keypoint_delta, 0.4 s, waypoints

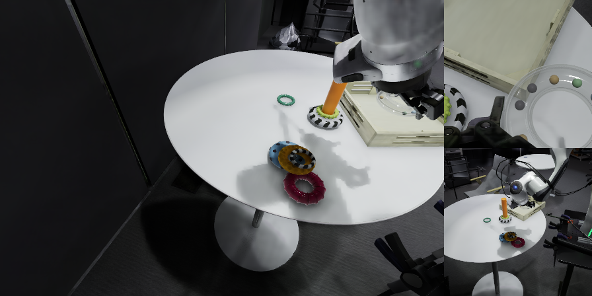R 370 250 371, 63 70 33, 43 3 -90, 84. Camera 439, 1 72 69, 100 -1 0

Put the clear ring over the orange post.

R461473668523503456487495529
